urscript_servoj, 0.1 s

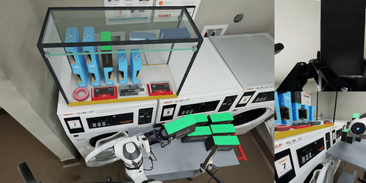R joints 36 -47 -44 -164 -124 84 116, 385 -298 89, 29 -96 1, 96 29 -6, 60. Camera 4 -12 1028, 58 -8 -81, -5 -100 7
servoj([0.6334, -0.8227, -0.7685, -2.8585, -2.1555, 1.4579, 2.0234])
rq_move(81)

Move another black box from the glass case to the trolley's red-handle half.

servoj([0.6238, -0.7968, -0.7862, -2.8433, -2.1669, 1.4093, 2.1023])
rq_move(198)
